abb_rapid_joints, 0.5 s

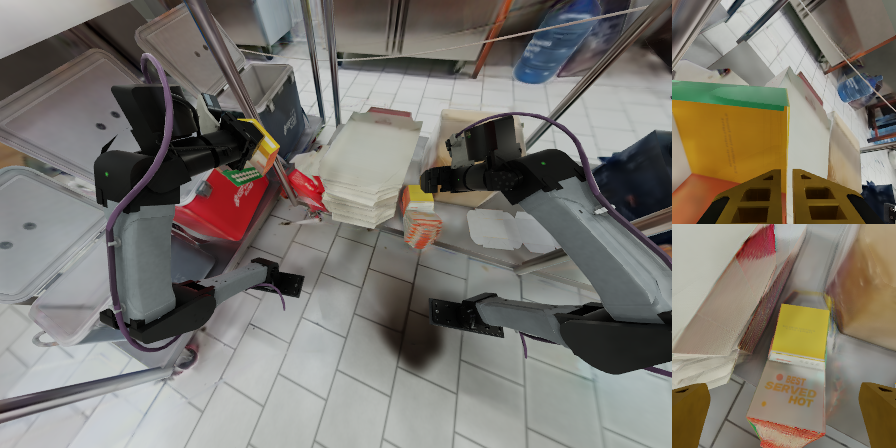R joints 28 78 83 -56 6 11, 321 -180 275, 61 20 -77, 27 -96 -4, 82. L joints -7 59 97 -63 6 -50, 254 281 446, 89 -22 -41, 18 -66 73, 2. Camera -84 9 716, 45 17 -88, 18 -98 -10
T_ROB_R: MoveAbsJ [27.6,77.9,83.1,-55.8,6.3,10.9], vmax, fine, tool0;
T_ROB_R: g_MoveTo 82.5;
T_ROB_L: MoveAbsJ [-6.8,59.2,97.4,-62.6,6.3,-50.3], vmax, fine, tool0;
T_ROB_L: g_MoveTo 1.8;

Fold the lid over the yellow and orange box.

T_ROB_R: MoveAbsJ [20.1,96.4,98.0,-68.7,-0.8,8.7], vmax, fine, tool0;
T_ROB_R: g_MoveTo 88.5;
T_ROB_L: MoveAbsJ [1.8,64.3,103.0,-69.9,-2.6,-42.2], vmax, fine, tool0;
T_ROB_L: g_MoveTo 0.0;
